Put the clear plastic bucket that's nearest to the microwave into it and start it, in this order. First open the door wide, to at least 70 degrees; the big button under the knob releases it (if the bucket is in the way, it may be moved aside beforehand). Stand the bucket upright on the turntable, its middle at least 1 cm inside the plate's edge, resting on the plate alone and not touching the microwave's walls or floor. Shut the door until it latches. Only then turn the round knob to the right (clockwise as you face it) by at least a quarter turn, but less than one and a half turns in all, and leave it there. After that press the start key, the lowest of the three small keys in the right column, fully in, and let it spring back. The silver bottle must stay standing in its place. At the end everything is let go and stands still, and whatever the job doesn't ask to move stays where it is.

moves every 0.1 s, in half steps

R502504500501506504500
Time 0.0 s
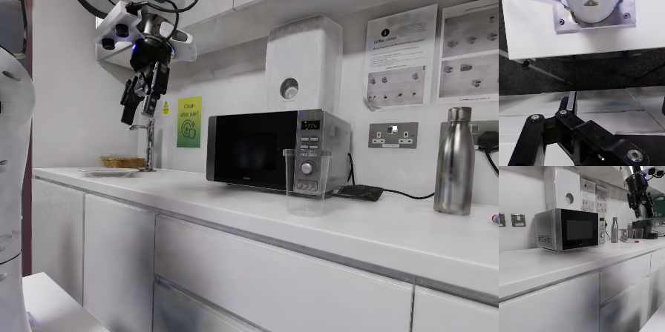C502 R442487379491596474426511566088e386416296

R504508499502514509500
R511522499505534520500
R517532498509552529500
R532544498512578542500
R542552498516594550500
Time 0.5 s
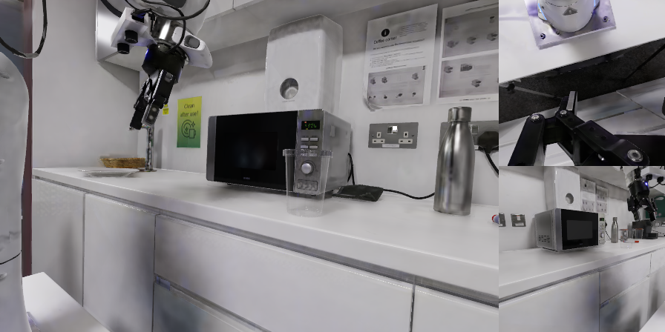C502 R445491378471594483445497583088e387414299

R558554500519608554500
R568552501521614557500
R582546502523618555500
R592542503526622554500
R609538501528624552500
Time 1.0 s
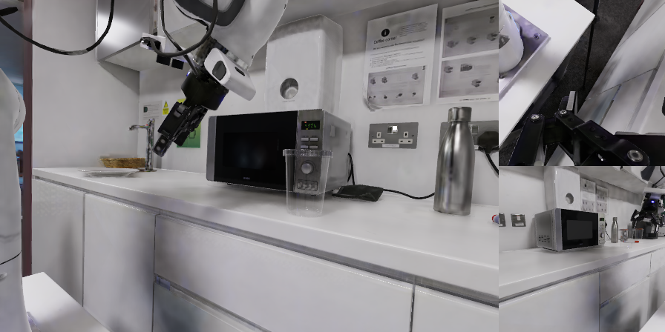C502 R460500377445577532518474595088e394409308

R620534499528626552500
R635532497530628551500
R647532496533630550500
R657532492535632548500
R662532488538632547500
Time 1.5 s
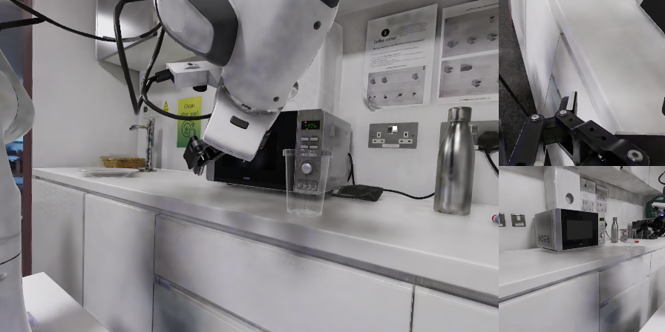C502 R484506376471552581583472548088e403406312

R662534481541632543500
R661534477544634540500
R639534473541622535500
R617532472536608528500
R581528475526580519500
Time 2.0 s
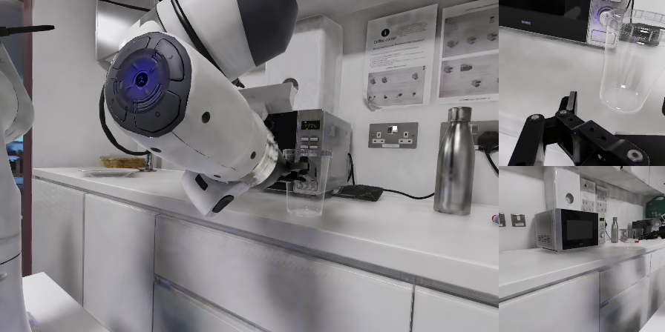C502 R516511372542525587590493458088e410405314

R552522480517556513500
R528514488509530506500
R514506493503516503500
R505504497501508502500
hold
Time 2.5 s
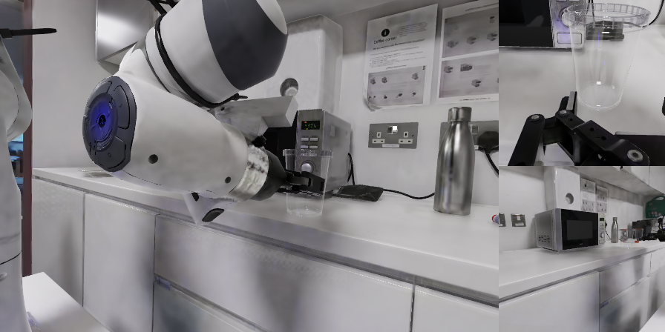C502 R521513370556522580582500442088e412405315

hold
hold
hold
hold
hold
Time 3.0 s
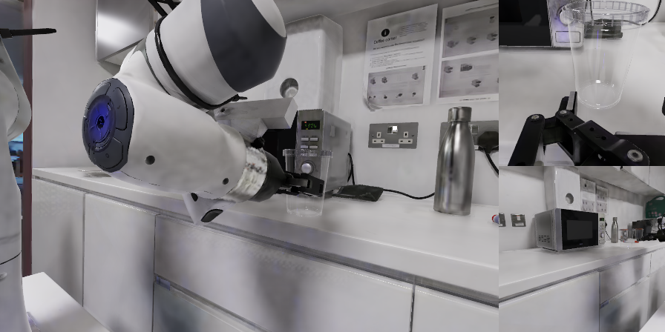C502 R521514370557523579581500441088e412405315

hold
R500496500
R500496500
R500496500
R500496500
R500496500
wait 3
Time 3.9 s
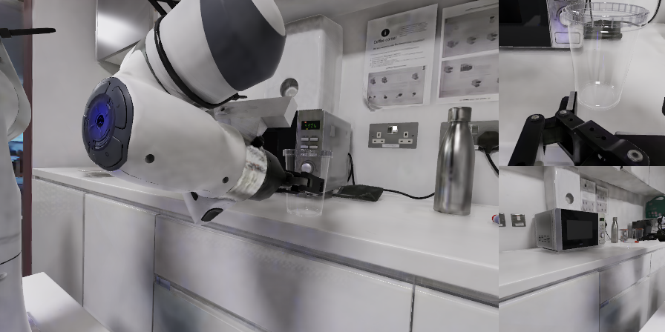C502 R522513370557522579581500441088e412405315

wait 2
R503510513
R510518527
R514528543
R520540552
R527540554
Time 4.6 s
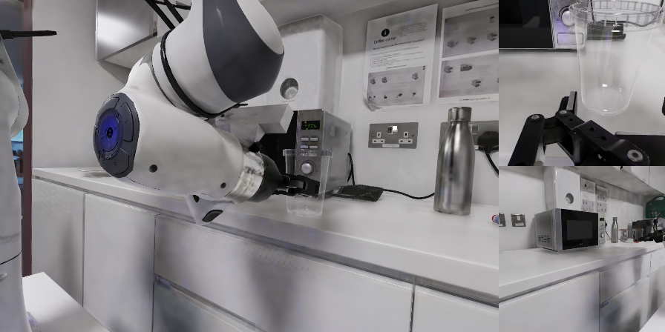C502 R522515376558522578580501440088e415405317

R536536554
R543526550
R544520546
R545514542
R543512542
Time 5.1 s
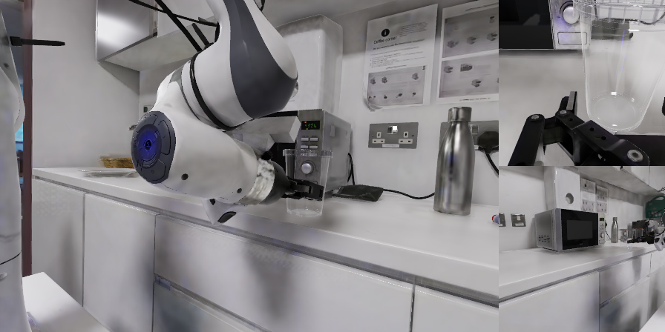C502 R526517384558523578580500441088e423405324

R541512541
R541512541
R536512536
R533514531
R528514521
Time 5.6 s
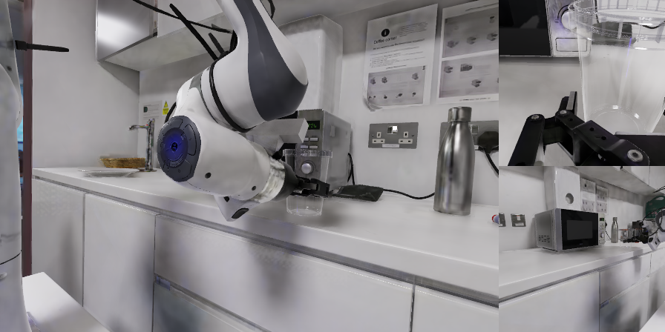C502 R531517390558522579581500441088e427405328

R521514514
R516514508
R515512506
R513510505
R513510507
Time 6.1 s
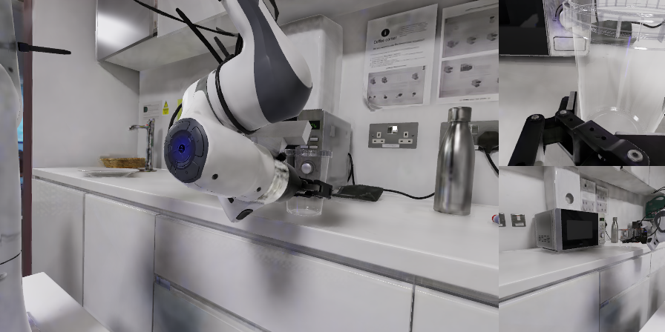C502 R532518391558523579581500441088e429406329

R509508506
R505506503
hold
hold
R499494498
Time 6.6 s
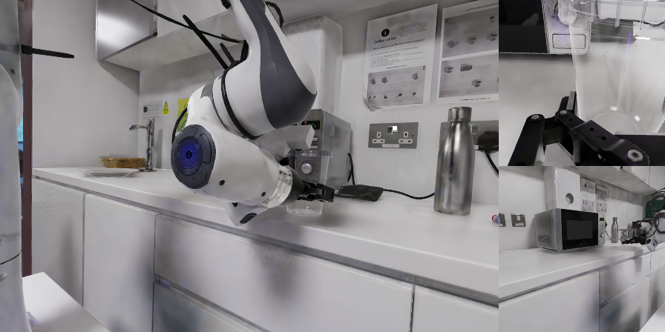C502 R533520392557523579581500442088e431406331

R499494498
R499494498
R499494498
R499494498
R499494498
R499494498
R497494497
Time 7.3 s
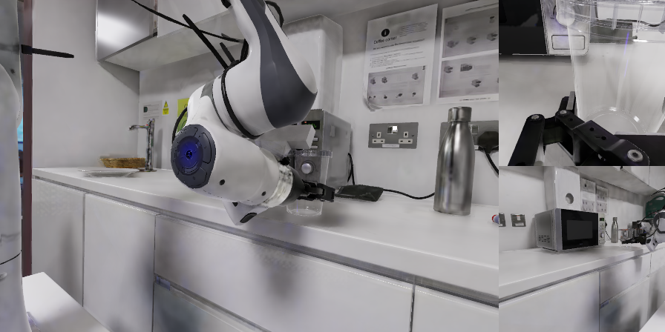C502 R533519392557522579581500441088e431406331

R497496497
R496498499
R494502499
R494502499
R494504499
R496502499
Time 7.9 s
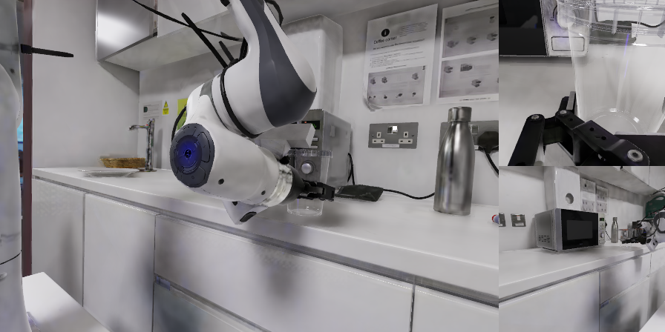C502 R533519392557522579581500441088e431406331

hold
hold
hold
R500500500498498500460
R500502500498498500460
R500502500498498500460
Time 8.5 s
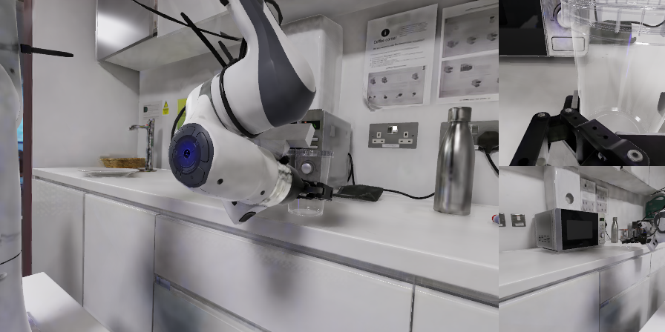C502 R533519392557522579581500441081e430406331

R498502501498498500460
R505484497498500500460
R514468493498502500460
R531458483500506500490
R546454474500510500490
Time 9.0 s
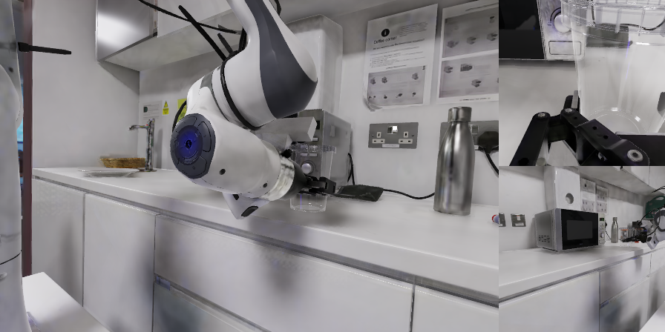C502 R535515390559522578580499440078e429406329

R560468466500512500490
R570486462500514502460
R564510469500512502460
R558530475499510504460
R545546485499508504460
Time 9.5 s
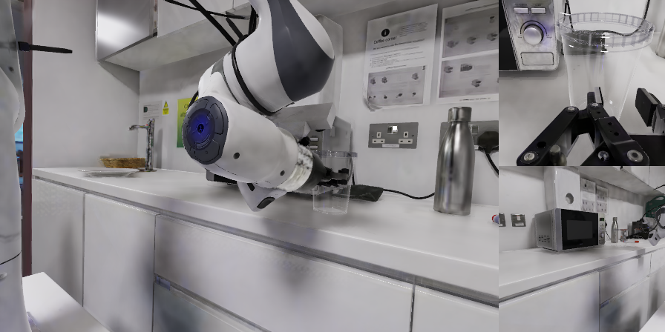C502 R543511384564522574576499435042e428406328

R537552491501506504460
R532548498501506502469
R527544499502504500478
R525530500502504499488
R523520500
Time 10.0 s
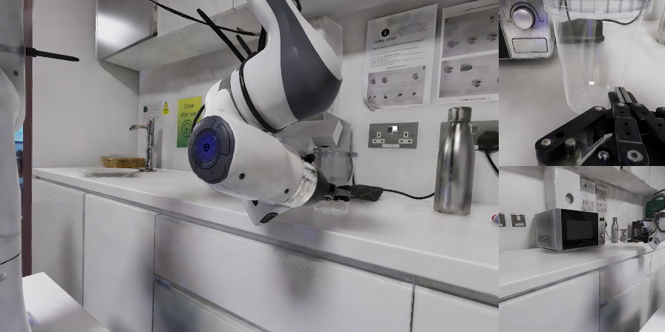C502 R544518384564524574576501435000e434407332

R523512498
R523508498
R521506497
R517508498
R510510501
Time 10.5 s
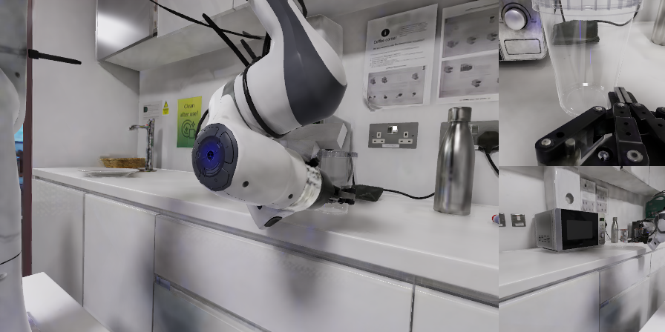C502 R547519383565522573574501433000e436408334

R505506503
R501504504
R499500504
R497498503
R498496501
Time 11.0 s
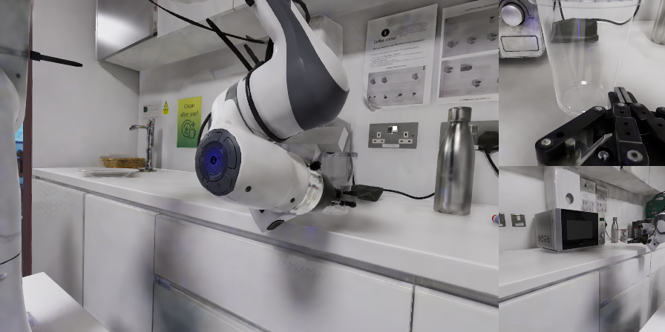C502 R548520383565522573574500433000e438408335

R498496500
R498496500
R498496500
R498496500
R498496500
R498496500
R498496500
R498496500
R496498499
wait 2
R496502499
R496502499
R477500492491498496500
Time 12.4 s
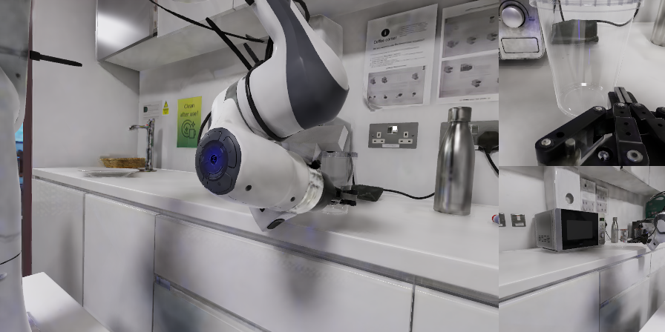C502 R548520383565522572574499433000e437408334

R458496487484496492500
R437492494471492482500
R422488507465488477500
R407484534453482465500
R398484559445478457500
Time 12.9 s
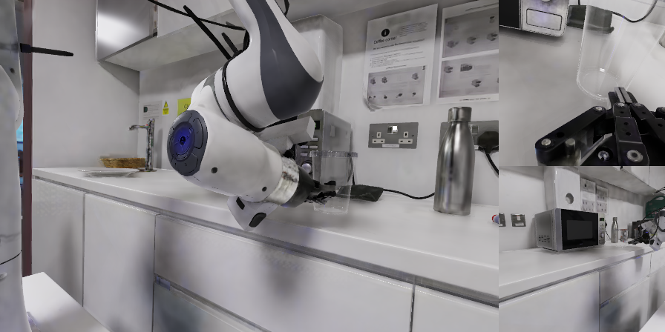C502 R537520384564529571576475440000e429406329

R405484575442476452500
R413486581442474452500
R440490584445474455500
R464494586449476458500
R501498593454478463500
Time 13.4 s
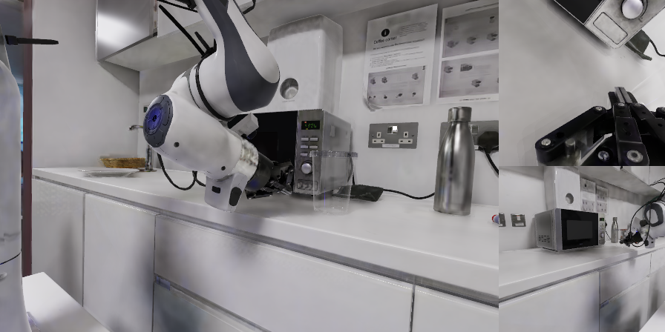C502 R522518400562535570571438468000e420405327

R532502603455480466500
R560510612460482469500
R579522619461484474500
R584532610470488482500
R583538597476492490500
